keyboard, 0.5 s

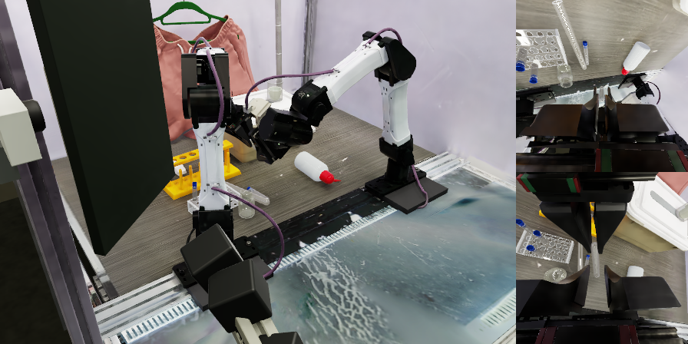R 12 574 1048, -59 47 66, 58 -32 75, 30. L -27 548 1067, 37 92 14, 61 -35 71, 12. Camera 723, 0 52 85, 100 0 0

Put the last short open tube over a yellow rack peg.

R> d18 r15 s11 i1 l2 L> w1 x10
